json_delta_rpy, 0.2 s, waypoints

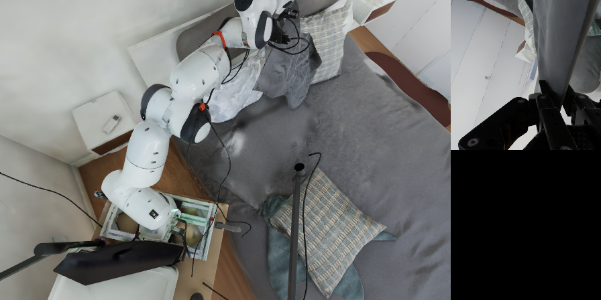R 831 -412 714, 65 -52 -56, 45 85 -27, 19. Camera -40 -313 1373, 34 7 -94, 20 -98 0

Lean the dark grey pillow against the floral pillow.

{"arm": {"position": {"x": -13.0, "y": 13.4, "z": -19.4}, "rotation": {"roll": 0.2, "pitch": -0.6, "yaw": -1.0}, "grip": 0.00}}
